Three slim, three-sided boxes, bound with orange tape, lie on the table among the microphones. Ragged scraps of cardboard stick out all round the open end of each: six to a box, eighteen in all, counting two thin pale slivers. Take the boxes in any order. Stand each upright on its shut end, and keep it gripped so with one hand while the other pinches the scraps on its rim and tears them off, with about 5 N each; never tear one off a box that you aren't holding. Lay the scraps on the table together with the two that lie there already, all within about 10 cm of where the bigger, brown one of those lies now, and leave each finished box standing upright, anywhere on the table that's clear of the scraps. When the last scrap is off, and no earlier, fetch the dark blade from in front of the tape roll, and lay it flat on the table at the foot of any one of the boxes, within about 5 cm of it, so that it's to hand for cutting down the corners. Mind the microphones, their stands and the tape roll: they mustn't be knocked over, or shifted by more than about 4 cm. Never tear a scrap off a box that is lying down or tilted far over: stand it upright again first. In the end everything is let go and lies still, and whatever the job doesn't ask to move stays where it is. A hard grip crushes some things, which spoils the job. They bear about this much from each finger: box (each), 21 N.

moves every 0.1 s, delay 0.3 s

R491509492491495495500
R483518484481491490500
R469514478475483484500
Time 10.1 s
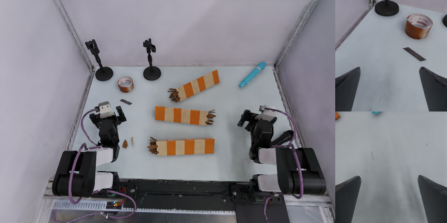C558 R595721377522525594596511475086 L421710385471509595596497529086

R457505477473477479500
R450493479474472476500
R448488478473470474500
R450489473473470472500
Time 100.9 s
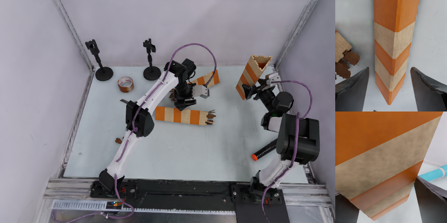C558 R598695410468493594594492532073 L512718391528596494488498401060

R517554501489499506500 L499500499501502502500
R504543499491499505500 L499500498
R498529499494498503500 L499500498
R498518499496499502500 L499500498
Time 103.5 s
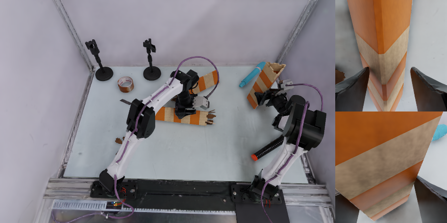C558 R613715411471506595596504529073 L511733389521597491484495402060

R500505501501500498513 L511511504504481497500
R500504500500500498511 L515511495504466497500
L517510486503454497500
L518510476501449497500
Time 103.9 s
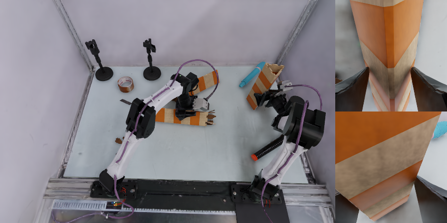C558 R613717411470507595595505529085 L511734390523597494487497401061

L517510470499447497500
L514510474498458498500
L509511478498469499500
L505511487498480500520
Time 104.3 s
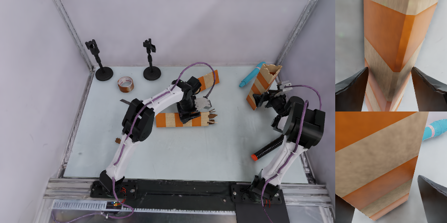C558 R613718411470507595596504529085 L514734384523597507525501403062

L502511492498487500520
L501510496498492500515
L501506501500495499500
L501506502500496499500
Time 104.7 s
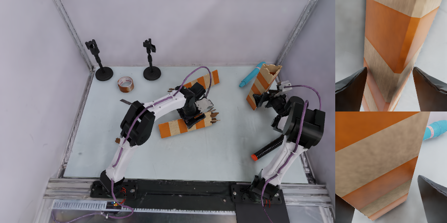C558 R613718411470507595596503529085 L516735378521597511545500411073

L501506502500497499500
L501505502
L501504502
L501503502
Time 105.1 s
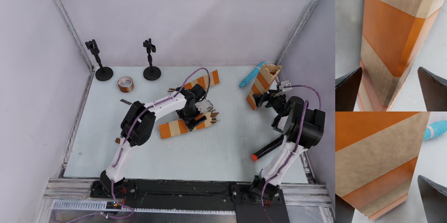C558 R613718411470507595596502529085 L516736377520597511549499413081

L500502502
L500502501
hold
hold
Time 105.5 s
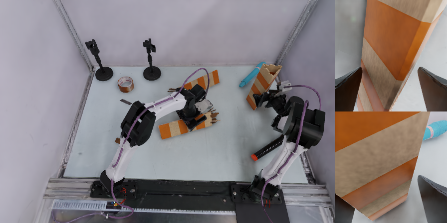C558 R613718411471507595596502529085 L516737378521597511550499414081

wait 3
R500498493500499500500 L497493497499500502500
R501496487 L494484494497501503500
R501490476500498501500 L497466497499500502500
R504479468 L501449502501500500500
R506465458503498499500 L491437499502494499500
R505459452504499498500 L474432493501489501500
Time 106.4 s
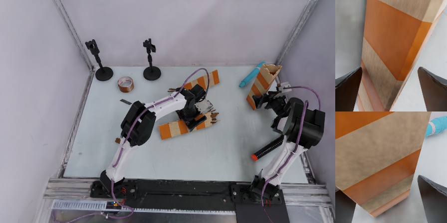C558 R613720408471509595596505528085 L516735377520598510550499414081

R491472448492505508500 L451444482501482501500
R477488447480511520500 L438447481505477498500
R455505459469517528500 L425456477509473495500
R441518471462522533500 L425464481513472493500
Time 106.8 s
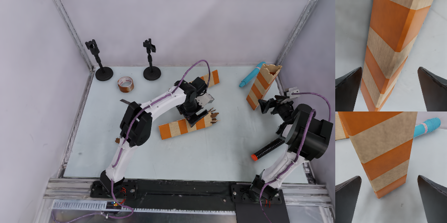C558 R616709394475506597597502525085 L514723376520597510554498416081

R429530479458523535500 L427472481517472491500
R429540479455526535500 L428476480519473490500
R433539478454529533500 L427479479520473490500
R435527480456531530500 L426479479521473490500
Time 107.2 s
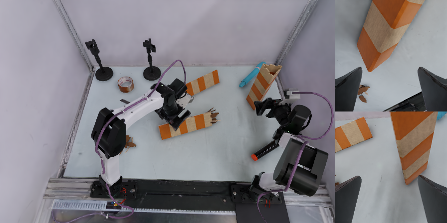C558 R600702386482518597596523514085 L492715366518597517571499430081

R434511484460533526500 L426482478521473490500
R434504485463534524500 L425487475520473492500
R433509483462536522500 L427490475519473493500
R433517479460536520500 L430492475518474495500
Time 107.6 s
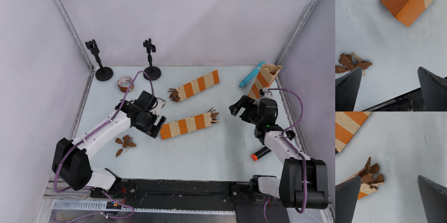C558 R573711381486551585585550484085 L468711355520592535586500450081

R431517478460537518500 L442494480515477497500
R428514478462537517500 L453496482511481499500
R427511481465536516500 L475498488506490501500
R426510482466534515500 L488502493501496501500
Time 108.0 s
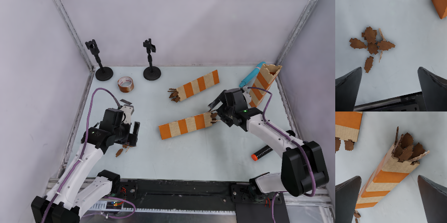C558 R543712378490577563562554443085 L442708347513578561598499481081

R443514486474526510500 L497502496
R458517489480518507500 L498501498
R482514488486511503500 L498501498
R494506491491507501500 L498500498
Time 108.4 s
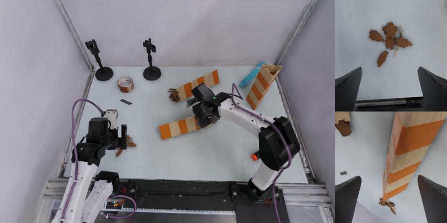C558 R517715377490591541536542417085 L436707344507575566600498491081

R498499493494504500500 L498500498
R498496495496502500500 L498500499
R498496495496501500500
R498497494496501500500
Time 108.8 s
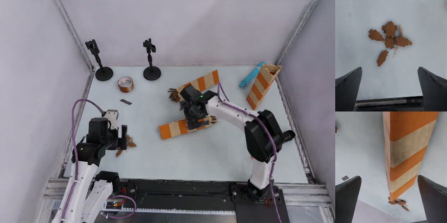C558 R513719376491594534527535410085 L436708344507575565599499490081

R498498495497500499500
R499501495497500499500
R500503496
R501503497
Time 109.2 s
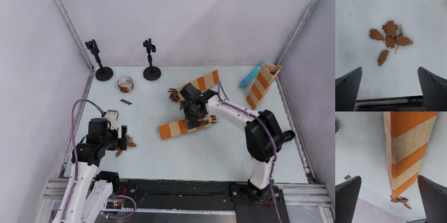C558 R513718376490594533525535410085 L436708344507575566599499490081

hold
hold
hold
hold
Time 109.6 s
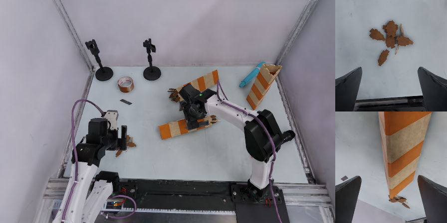C558 R513718374491595531526532409085 L436708344507575566599499490081

R499511503502498501500
R499521504504496502500
R500535503503496502500
R502546500502497501500
R502542501501498500500
R502538502
R502528502
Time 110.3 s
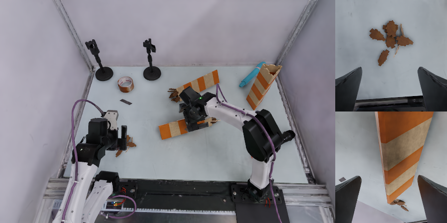C558 R513724374490594531527533409085 L436708344507575566599499490081

R503522501501499500500
R503517501
R503515501
R505516499
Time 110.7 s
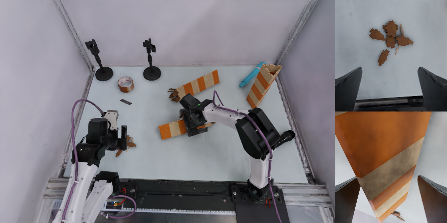C558 R513734373490594531527533409085 L436708344507575566599499490081

R506517497
R506514497
R506512497
R506510498
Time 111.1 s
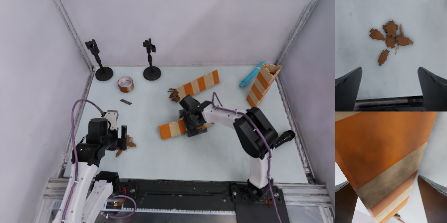C558 R512737374489594532527534410085 L436708344507575566599499490081

R506510497
R506510497
R507510497
R507510497498499498500
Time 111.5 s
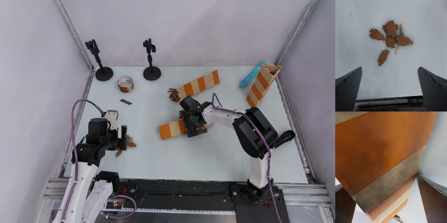C558 R512737374489594532527534410085 L436708344507575566599499490081

R507510496498499497500
R506510495498499497500
R507510495498500497500
R507510495497500497500
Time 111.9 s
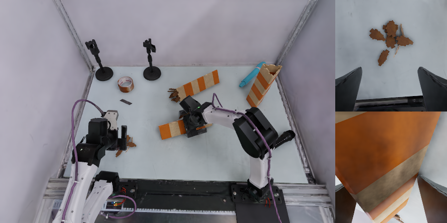C558 R512737374488594533527535410085 L436708344507575566599499490081

R507510495497500497500
R507510495497500497500
R507510495497500497494
R507510495497500497494
R507510495498500497488
R506509497498500497488
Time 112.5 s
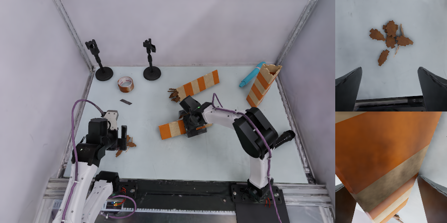C558 R512737374488594533528535411084 L436708344507575566599499490081

R506509497498501497488
R506508497498501497488
R506508497498501497494
R506508497498501497494
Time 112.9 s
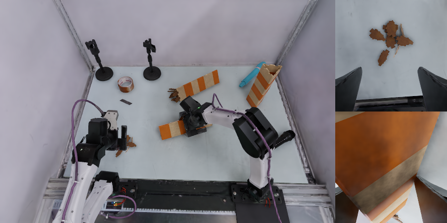C558 R512737374487594532528535411075 L436708344507575566599499490081

R505501497499501498494
R503494496500500499504
R502484497
R501473499501500500500
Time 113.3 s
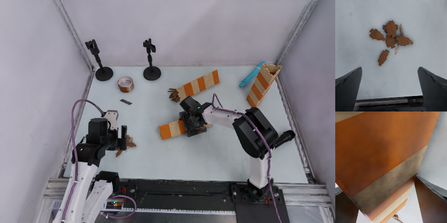C558 R512737374487594532528535411075 L436708344507575566599499490081

R502459500506497496500
R502444502513494493500
R496435504524488490500
R487427508534483490500
R479426509541478491500
R479431507543477490500
R482438505544477488500
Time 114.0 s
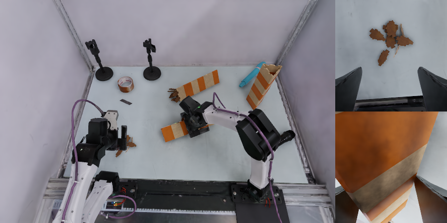C558 R514731371496592539540537416075 L436708344507575566599499490081

R481439505544477488500
R479436504545477489500
R477431504546478490500
R478431502546479489500
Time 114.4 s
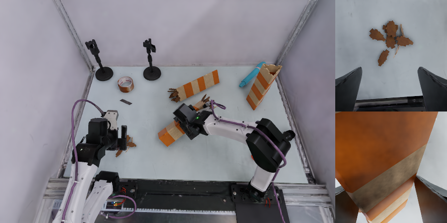C558 R510724368495579561564549441075 L436708344507575566599499490081

R479433500546480487500
R483437497545481485500
R486439494544482484500
R489443491542483483500
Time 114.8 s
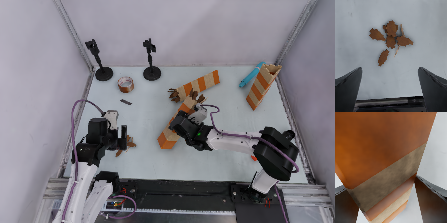C558 R504716364484553583585551484075 L436708344507575566599499490081

R489447488540483482500
R491452488536484483500
R491455488533485485500
R491460490529488491500
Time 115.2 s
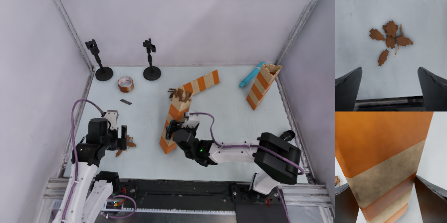C558 R501711360474531591593533516075 L436708344507575566599499490081

R489465491525489495500
R489473492518492500500
R491483494512494501500
R492484496508496503500
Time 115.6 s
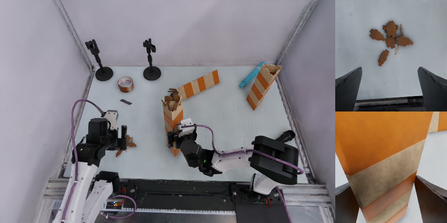C558 R501709355463513592593502537075 L436708344507575566599499490081

R493484498505497504500
R493484498504497504500
R493485498503497504500
R493485498503497504500
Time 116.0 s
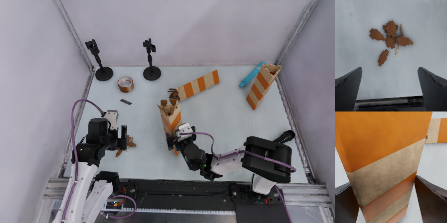C558 R500708355460507591592497540075 L436708344507575566599499490081

R493485498503497504500
R494485498502497504500
R494486498502498505500
R495486498501499505500
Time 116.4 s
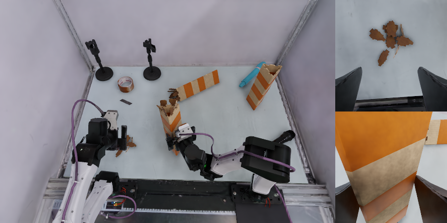C558 R500708355460507591591496541075 L436708344507575566599499490081

R495486499501499506500
R496487499501499505500
R497488500501500505500
R498489501501500505500
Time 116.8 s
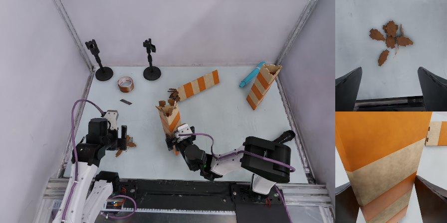C558 R499708354458507591591495542075 L436708344507575566599499490081

R498492501501500503500
R498496501
R498498501
R499498501
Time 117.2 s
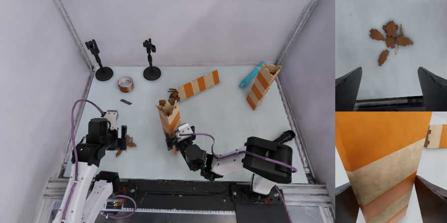C558 R499706354457504590590497543075 L436708344507575566599499490081

R499499501
R499499501
R499499501
hold
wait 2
